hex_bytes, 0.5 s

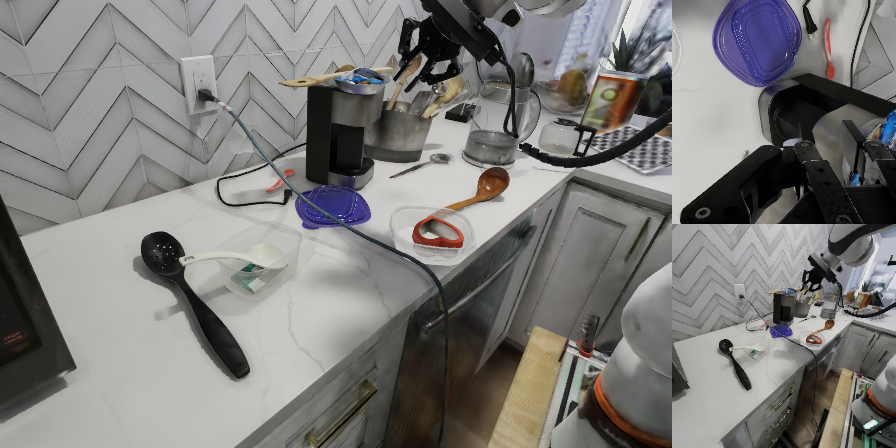R 139 153 770, -45 82 36, -71 -57 40, 26. Camera 462, 3 53 85, 100 -5 0

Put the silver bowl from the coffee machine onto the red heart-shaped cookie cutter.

65091787A78073B9B7C09
